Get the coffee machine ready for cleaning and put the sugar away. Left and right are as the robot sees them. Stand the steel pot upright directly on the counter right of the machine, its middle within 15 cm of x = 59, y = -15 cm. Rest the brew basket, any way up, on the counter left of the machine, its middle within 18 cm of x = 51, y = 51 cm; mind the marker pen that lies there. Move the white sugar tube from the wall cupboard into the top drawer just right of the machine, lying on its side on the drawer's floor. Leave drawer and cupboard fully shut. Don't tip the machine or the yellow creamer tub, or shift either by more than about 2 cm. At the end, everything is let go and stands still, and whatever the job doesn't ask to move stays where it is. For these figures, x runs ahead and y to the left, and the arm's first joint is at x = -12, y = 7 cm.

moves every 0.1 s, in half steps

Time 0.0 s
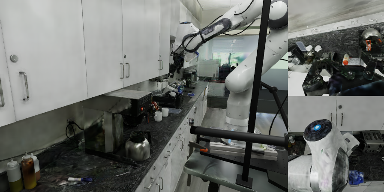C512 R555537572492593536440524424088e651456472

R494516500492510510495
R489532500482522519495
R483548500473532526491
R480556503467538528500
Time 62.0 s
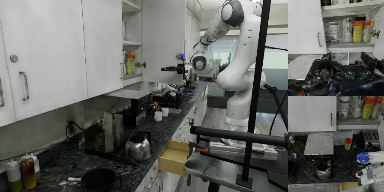C512 R533526608405503531531506595088e622450498

R395502547503488499500
R394502546503488499500
R394502544503486499500
R394504544503486499500
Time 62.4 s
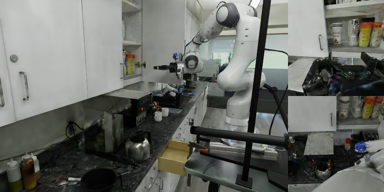C512 R518523611403502524524504597088e619451507

R394506544503486499500
R395508542503486499500
R394508540503486499500
R392510539503488499500
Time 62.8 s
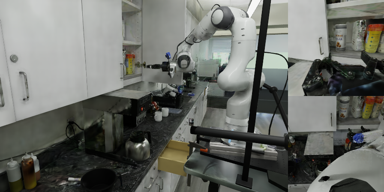C512 R504521614401500517517502599088e615454516

R392510539503488499500
R397510537501490496500
R409512535501492496500
R422512534499494497500
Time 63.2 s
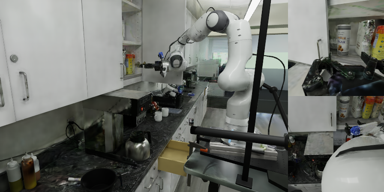C512 R491520616401500511511500599088e610457523

R445514530
R455516527
R460516525497498497500
R463514522
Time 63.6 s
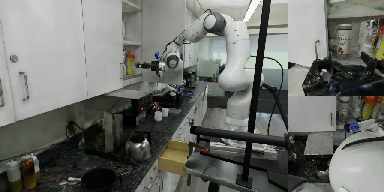C512 R485520617400499510510499600088e608460527

R464514520
R467514519
R469514520497498497500
R473514519
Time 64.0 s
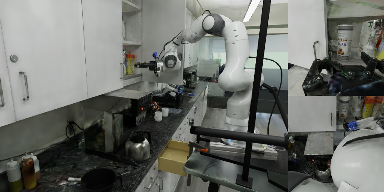C512 R481520617400499509509498600088e607461528

R476516518
R476516518
R480516518495500496500
R483516515495500496500
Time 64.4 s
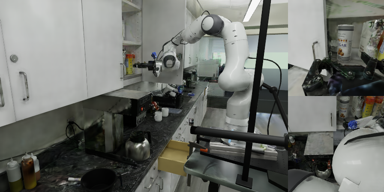C512 R480520618400499508508498600088e606462530

R487516516495500496500
R490516515494500498500
R490516515494500498500
R490516513494500498500
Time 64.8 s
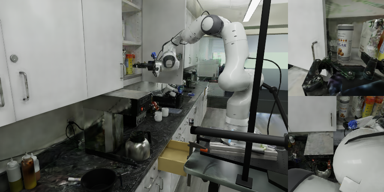C512 R479520619400499508508499600088e605462530

R491514512
R493510508
R496504505
hold
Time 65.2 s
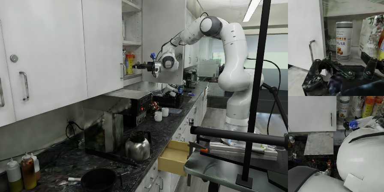C512 R478522620400500508508500600088e605463532

hold
hold
hold
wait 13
R503502497
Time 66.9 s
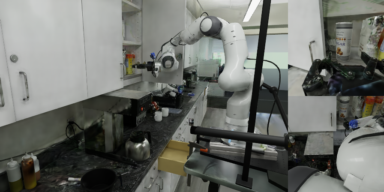C512 R478521620400500508508500600088e605463532

hold
hold
hold
hold
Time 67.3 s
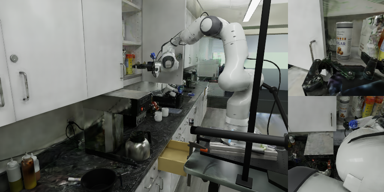C512 R478522620400500508508500600088e604463532

hold
R470498510
R441498518
R415498525501498498500
R394500529
R382506533
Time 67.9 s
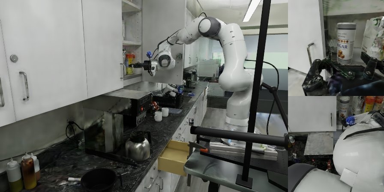C512 R470520619400502508508499600088e601465533

R385510536
R409512535
R420512535
R430512535
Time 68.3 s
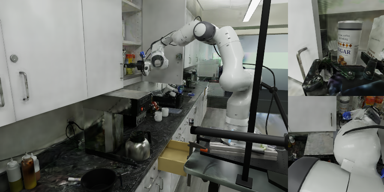C512 R458520621400503507507499600088e595471537

R436510531
R444508527
R449508525
R454508523
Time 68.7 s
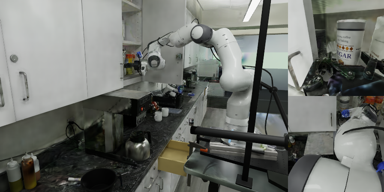C512 R452520622400502507507499600088e592474539

R457510522
R460510521
R467512519
R467512519
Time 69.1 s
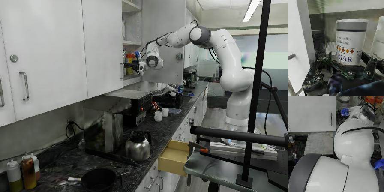C512 R449520623400502507507499600088e590476540

R466512517
R467512517
R473512515
R477512515
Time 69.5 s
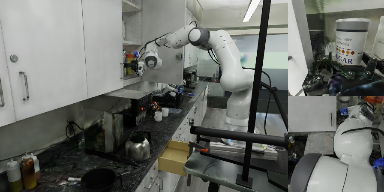C512 R447520623400502508508499600088e589478541

R480512513
R481512514
R483512515
R484510513
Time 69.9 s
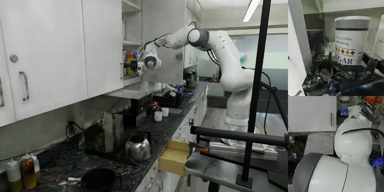C512 R446521624400502507507500600088e588479542

R489506511
R493502506
R497498503
R500496500
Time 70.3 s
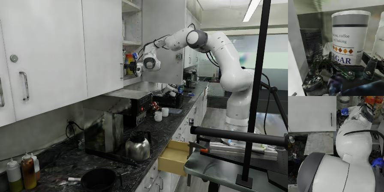C512 R445522625400501508508500600088e587481543

R503496497
R503498497
R504500495
R504500495
R504500495
R504500495
R504500495
R504500495
R504500495
R504500495
R504500495
R503500497
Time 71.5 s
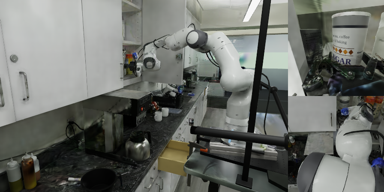C512 R445522625400501508508500600088e587481543

R503498497
hold
hold
hold
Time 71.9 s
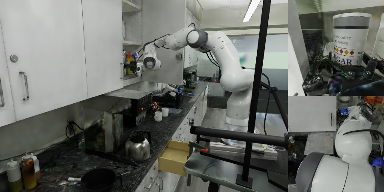C512 R445521624400501507507500600088e587481543

hold
hold
hold
R501500503499500502460
R501500503499500502460
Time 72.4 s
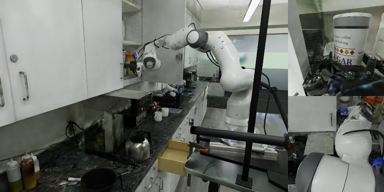C512 R445522624400502507507500600081e587480543

R501500503499500502460
R501500503499500502460
R500500500499500502460
R498500499499500502460
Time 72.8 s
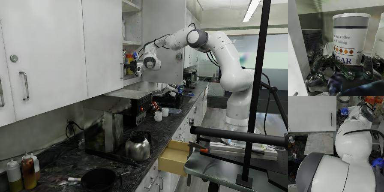C512 R445522625400502508508500600071e587480543

R498500499499500502460
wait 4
R502486501
R504472500
R512460496
R519450495500500500490
R548446482500498496490
R571444472501498492490
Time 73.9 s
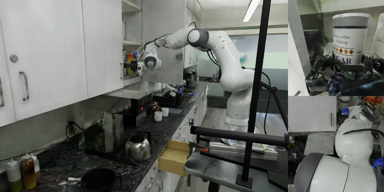C512 R448521624400502508508501600071e589478542

R578446466502496490490
R590452458503494488490
R595458449501492486490
R599464446501492486490
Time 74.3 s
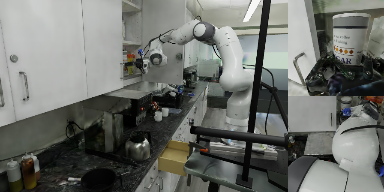C512 R459518621401508508508501600071e596470536

R601476445502492484490
R603486446503492482490
R602494450504492480490
R597506455506492479490
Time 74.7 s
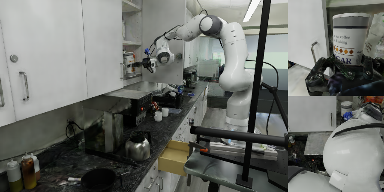C512 R472522615402517505505500600071e602462529

R592514459506492479490
R586518461506490479490
R580524465508490480490
R575528469509490478490
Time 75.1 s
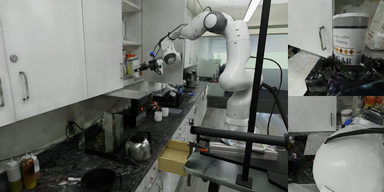C512 R485531611404529503502497600071e607458523

R570530474509490478490
R567532477511490478490
R564532480511490478490
R562532484513490479490
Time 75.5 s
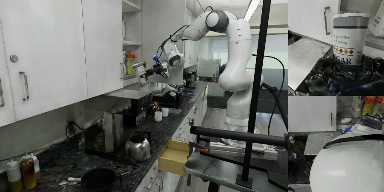C512 R495542607408540500498495600071e609457521

R559536487513490479490
R558538490514490480490
R556540494517490479490
R555542498517490479490
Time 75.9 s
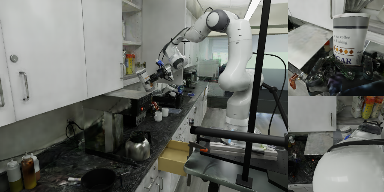C512 R504553604413550497493494600071e610457521

R552544499518490477490
R549544502518488477490
R548546504518488477490
R546550508520488478490
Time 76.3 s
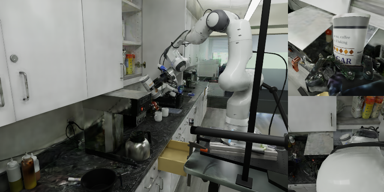C512 R512565602420560496488491599071e610457521

R543552511519488479490
R542558512517486479490
R542560514517486479490
R538560517517486479490
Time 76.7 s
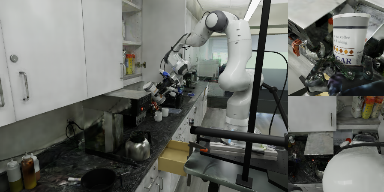C512 R521577600427568494482488598071e609457523

R538562517517486479490
R538562517516484476490
R538562519516484476490
R536562518516484476490
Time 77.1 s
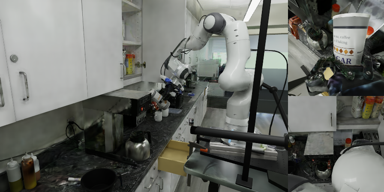C512 R529589599436577493475488596071e608459527

R535564520517484479490
R533564520517484479490
R535566520515482478490
R535566520516482476490
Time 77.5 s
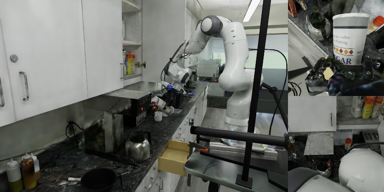C512 R537601597445583492468489594071e606462531

R534564522515482478490
R534566524515482478490
R534568524515480478490
R535568527515480478490
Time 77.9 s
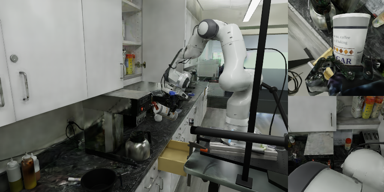C512 R544614596455589491462490592071e603466536

R534570528513480477490
R533572530513480477490
R532570534511478477490
R528572539513480477490
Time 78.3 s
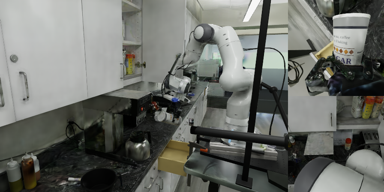C512 R553626594467594488454494588071e599471541

R525574544513480477490
R522576547513482477490
R522580547513482477490
R521582549516482476490
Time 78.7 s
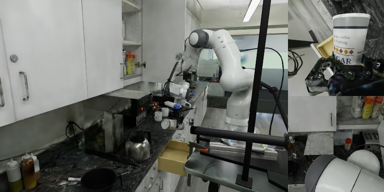C512 R561638595478597488447499585071e594478545

R521582551516482476490
R516584552517482479490
R514584551517482479490
R514584553518482481490
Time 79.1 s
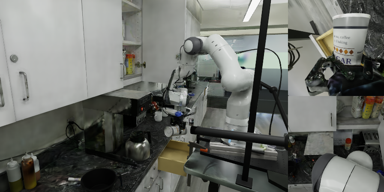C512 R567651596490599490442502581071e587488549

R510588551517482483490
R505592552519484486490
R502592550518484488490
R495596550516484491490
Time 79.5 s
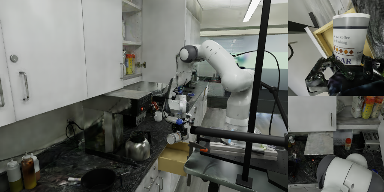C512 R572665597498600494439503579071e582499553

R492598548516484493490
R485598548515486495490
R480600546512486498490
R474602544511488500490e496608526
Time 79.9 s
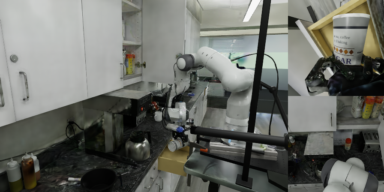C512 R574679597502600496438504578071e579513556

R470600542510488502490
R470602542511490504490
R471598540511492504490
R471588540509494506490
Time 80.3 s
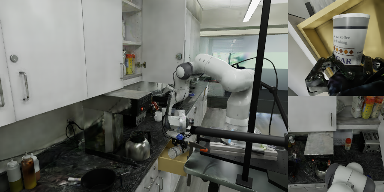C512 R574693598503600496436504577071e579526559

R471576540509494506490
R469564541509494506490
R469544541509494506490
R468536539509494504490
